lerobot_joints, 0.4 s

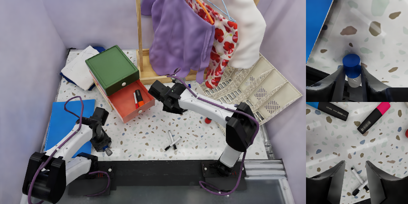R joints 50 100 80 -61 33 62, 265 -85 128, 50 -24 -83, -28 -95 11, 40. L joints -16 62 26 -51 -5 -53, 111 257 19, 7 7 -100, 60 -80 -2, 27. Camera -157 31 973, 48 -1 -88, -1 -100 1
{"right_j1.pos": 50.1, "right_j2.pos": 99.8, "right_j3.pos": 80.1, "right_j4.pos": -61.0, "right_j5.pos": 32.6, "right_j6.pos": 62.1, "right_grip.pos": 46, "left_j1.pos": -16.3, "left_j2.pos": 61.8, "left_j3.pos": 25.6, "left_j4.pos": -51.0, "left_j5.pos": -4.9, "left_j6.pos": -53.0, "left_grip.pos": 31}

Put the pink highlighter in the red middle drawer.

{"right_j1.pos": 44.3, "right_j2.pos": 103.9, "right_j3.pos": 79.4, "right_j4.pos": -60.8, "right_j5.pos": 40.1, "right_j6.pos": 83.4, "right_grip.pos": 53, "left_j1.pos": -15.9, "left_j2.pos": 60.7, "left_j3.pos": 27.3, "left_j4.pos": -53.2, "left_j5.pos": -4.5, "left_j6.pos": -52.6, "left_grip.pos": 0}
